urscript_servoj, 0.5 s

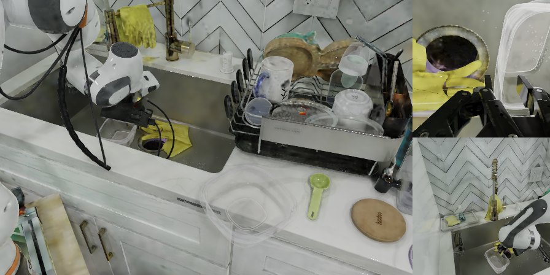R joints 34 35 12 -121 24 171 -30, 435 455 -156, 6 32 -95, -75 64 17, 36. Camera 166 -468 562, 40 65 -64, 85 -52 0
servoj([0.6010, 0.6054, 0.2024, -2.1162, 0.4268, 2.9832, -0.5174])
rq_move(152)

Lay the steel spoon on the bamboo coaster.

servoj([0.5269, 0.4122, 0.1774, -2.1921, 0.3372, 2.7456, -0.7085])
rq_move(150)
